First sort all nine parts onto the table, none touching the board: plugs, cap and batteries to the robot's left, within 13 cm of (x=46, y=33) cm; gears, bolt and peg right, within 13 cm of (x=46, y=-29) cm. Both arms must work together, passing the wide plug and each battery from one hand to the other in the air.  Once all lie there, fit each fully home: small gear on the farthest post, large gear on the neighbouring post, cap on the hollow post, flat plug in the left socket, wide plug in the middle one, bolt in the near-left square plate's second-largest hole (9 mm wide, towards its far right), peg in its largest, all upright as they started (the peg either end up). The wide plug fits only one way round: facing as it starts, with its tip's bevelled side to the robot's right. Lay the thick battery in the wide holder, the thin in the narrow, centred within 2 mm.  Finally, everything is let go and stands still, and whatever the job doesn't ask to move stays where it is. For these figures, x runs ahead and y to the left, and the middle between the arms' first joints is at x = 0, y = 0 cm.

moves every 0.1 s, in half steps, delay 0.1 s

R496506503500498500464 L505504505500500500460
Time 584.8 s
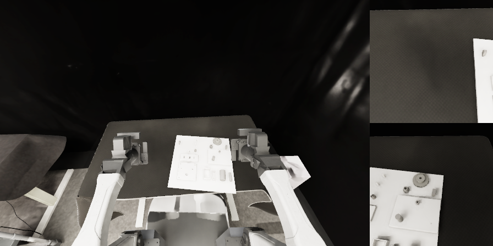C546 R563661350499566575600499502074 L438662348499567574600500501074

R492512503500498500464 L510508512500502500460
R485530509502496500478 L523520527502502500471
R476548512502494500500 L536534543502504500493
R467570512500490500507 L548552557502504500509
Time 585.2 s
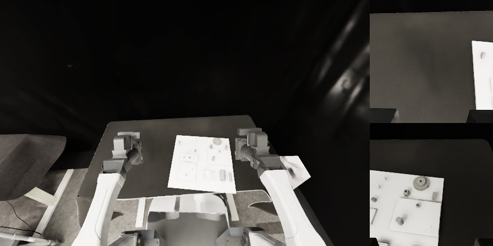C546 R562661352498564577600499504040 L441661350500565576600501499034

R464580514500490500500 L551568562498502498500
R468572516502490500500 L546572555496500499500
R467570520504490501500 L546570557498500498500
R465570522504490501500 L546568557500500500500
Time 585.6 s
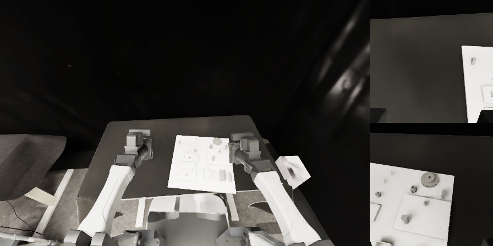C546 R557671353494563577600499509038 L449668360504564577600500495031

R461578523504490501500 L551570560502500500500
R468568518500492500500 L538562544
R470572517498492500500 L538562544500500500500
R470572517500492500500 L541560550
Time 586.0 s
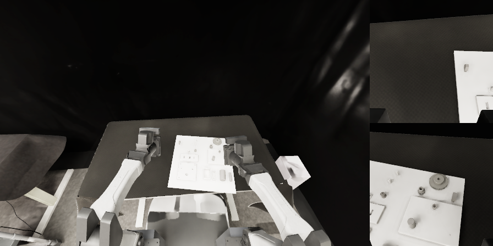C546 R553677356490560579599499513038 L456673367506562578600500492031

R464584516500490500500 L551568558500502500500
R471578509496492501500 L542560546
R473572509496492501500 L543544549502502498500
R475566510498492500500 L545532559508500497500
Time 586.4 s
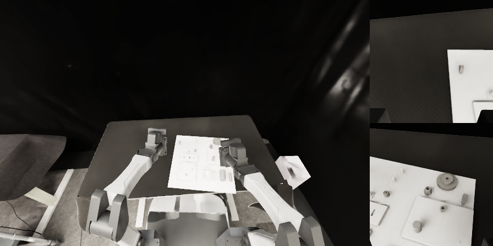C546 R548685359487558580599499517038 L463683374508563577599501489031

R469572509498492500500 L554536570508502497500
R476568500496492501500 L543536551
R479564497494494501500 L545542547502502500500
R482558499496494501500 L545544551504502499500
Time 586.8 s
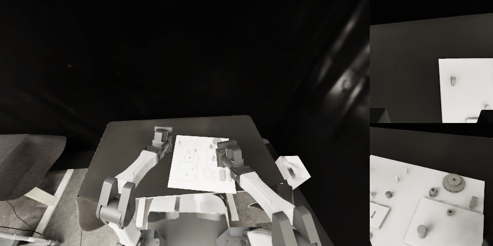C546 R545690361485557581598499520038 L469686382510561579599500487031

R480558499496492501500 L551544558
R481560493492492499500 L550552552504502499500
R486556488492494499500 L542550544
R487548486492494499500 L533544537502500500500
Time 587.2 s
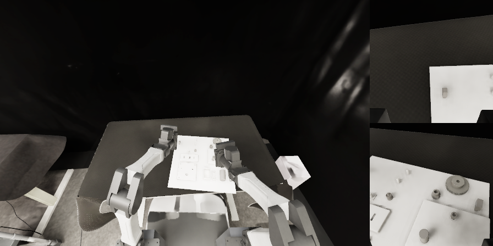C546 R544693364483555582598499521038 L477692391512558580599500484031

R489548484492494499500 L528536534
R491548483489496498500 L523534527500500498500
R491548481487496498500 L522534521
R492548479487496498500 L519536515
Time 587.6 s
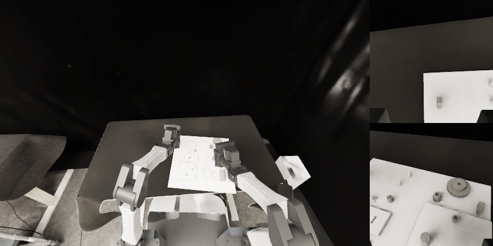C546 R543693364482553583598499521038 L480694395513557581599500484031

R495548481487496498500 L518538513498500500500
R495546481487496498500 L518538511
R497542480487496498500 L518538509
R496526487492498499500 L516538511
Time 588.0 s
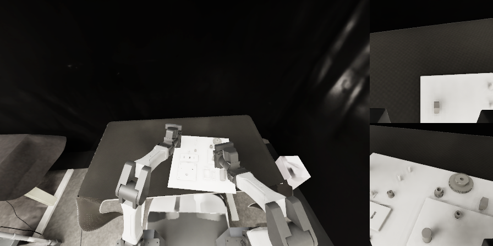C546 R542698363482556581597499522038 L482696397514556582599500483031

R497510492 L514534508
R497504496 L511532504
L506530501
R502502498 L506528501
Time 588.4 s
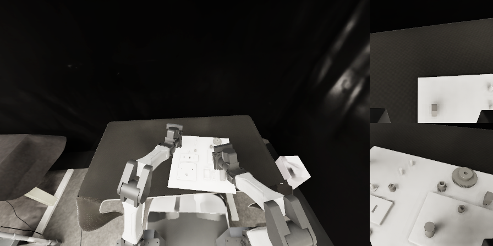C546 R542698362481557580597499523038 L483696398514556582599500483031

L506530501
L506528499
L504520497
L502506498
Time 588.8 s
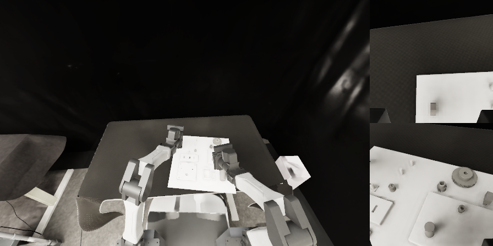C546 R542698362481557580597499523038 L483700398513557581599500483031

hold
R502502498
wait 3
R500504502 L499500504
R499504504 L499502506
R496506515 L503504516
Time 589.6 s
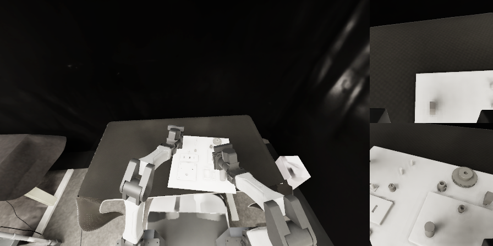C546 R542699362481558580597499523038 L484700398513557581599500484031

R494506523 L504508524
R490502534 L505516532
R486490547506498501500 L503524532496498501500
R483482558511498502500 L501528530
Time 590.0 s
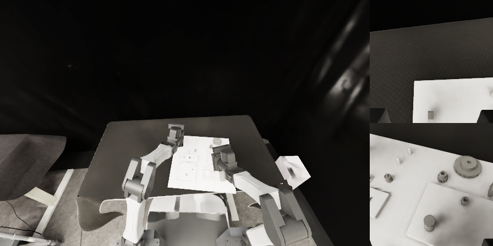C546 R542705362482562576597499523038 L485700402513556582599500484031

R482478560513498504500 L498530525494498501500
R484476549513498504500 L494528511494498503500
R485476545515500504500 L493532505492498503500
R487474545517500505500 L490534504492498503500
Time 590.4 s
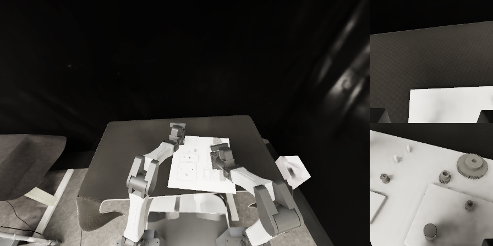C546 R541708365482565574597499524038 L487702407514555582599500484031

R487472545519500505500 L490530504494498503500
R487474543519500505500 L490530502494498501500
R487474541519500505500 L490528502
R488476539517500503500 L490524502
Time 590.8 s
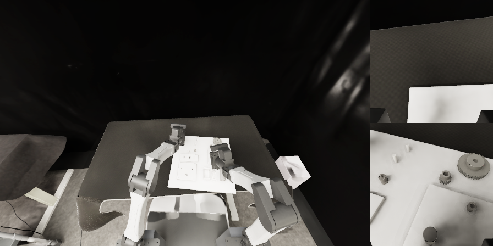C546 R541709366482564575597500524038 L487705407513556582599500484031

R490478534515500504500 L492524501
R491482532515500504500 L492524503
R491482530513500504500 L492522503
R491484530513500504500 L492522501
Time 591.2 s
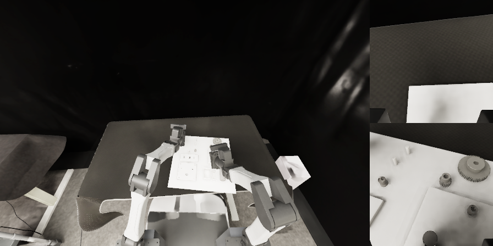C546 R540709367482563576597500524038 L487706407513557581599500484031

R491484530513500504500 L492520501
R491484530513500504500 L492518501
R491484530513500504500 L490518500
R491484530513500504500 L492518499
